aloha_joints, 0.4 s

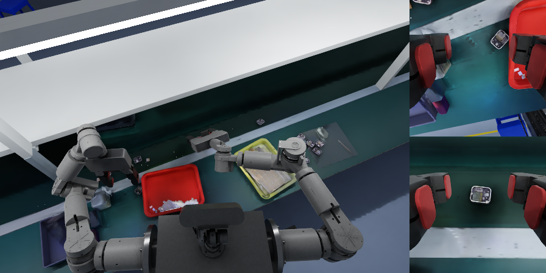R joints -6 106 -8 -59 -131 -61 -111, 671 34 62, 63 23 -74, 34 -94 -1, 106. L joints -149 -63 127 -111 -73 133 -66, 377 426 122, -3 0 -100, -3 -100 0, 106. Camera -115 13 1293, 53 -1 -85, -5 -100 -2
[-2.599, -1.091, 2.211, -1.935, -1.278, 2.323, -1.144, 1.00, -0.104, 1.850, -0.145, -1.035, -2.285, -1.056, -1.939, 1.00]

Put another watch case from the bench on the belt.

[-2.605, -1.096, 2.214, -1.926, -1.274, 2.322, -1.141, 1.00, -0.082, 1.830, -0.131, -1.065, -2.267, -1.077, -1.946, 1.00]
